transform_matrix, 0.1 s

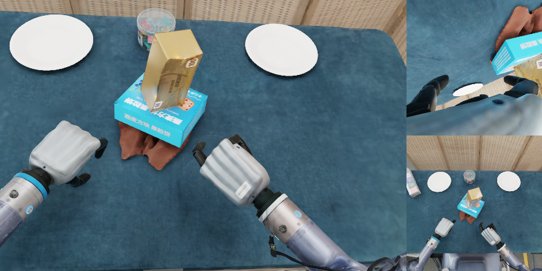R 347 -113 119, 69 -6 -72, 40 86 31, 84, tips 1 82 134, -7 150 144, -15 78 92, -30 79 75, -45 80 65. L 352 144 69, 19 -32 -93, 84 -43 32, 33, tips -4 94 119, 12 122 145, 15 82 86, 30 78 74, 46 79 67. Camera -10 7 733, 55 -11 -83, -3 -99 10
right matrix: -0.604 0.403 0.687 0.347 0.508 0.859 -0.058 -0.113 -0.614 0.314 -0.724 0.119; gripper: 0.084; thumb: 0.001 0.082 0.134; index: -0.007 0.150 0.144; middle: -0.015 0.078 0.092; ring: -0.030 0.079 0.075; little: -0.045 0.080 0.065
left matrix: 0.504 0.843 0.188 0.352 0.843 -0.433 -0.318 0.144 -0.187 0.319 -0.929 0.069; gripper: 0.033; thumb: -0.004 0.094 0.119; index: 0.012 0.122 0.145; middle: 0.015 0.082 0.086; ring: 0.030 0.078 0.074; little: 0.046 0.079 0.067

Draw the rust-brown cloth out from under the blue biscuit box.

right matrix: -0.609 0.367 0.703 0.348 0.449 0.891 -0.076 -0.098 -0.654 0.269 -0.707 0.113; gripper: 0.081
left matrix: 0.525 0.833 0.172 0.358 0.831 -0.459 -0.313 0.130 -0.182 0.307 -0.934 0.060; gripper: 0.030
